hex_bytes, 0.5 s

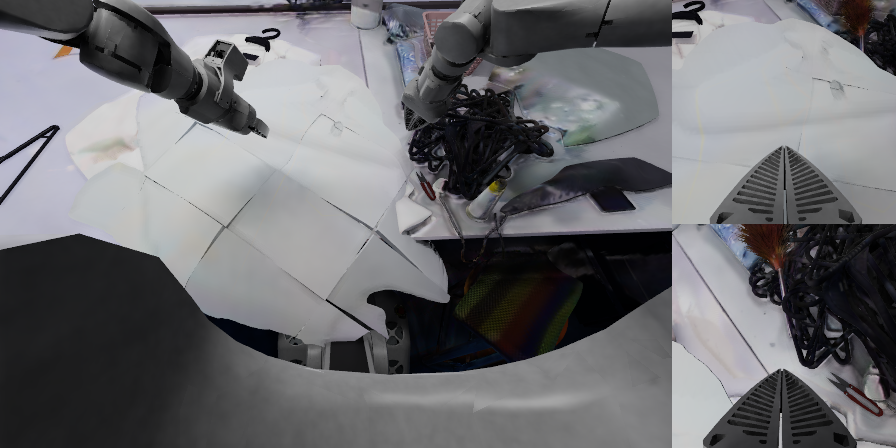R 201 506 601, 0 91 42, 77 27 -58, 0. L -173 450 512, 23 84 49, 91 0 -42, 0. Base. Head 0 60. Camera 653, 0 87 50, 100 1 0

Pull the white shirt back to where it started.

7B681A88A8048047F3FFF800800800800800800FFF800800800800800
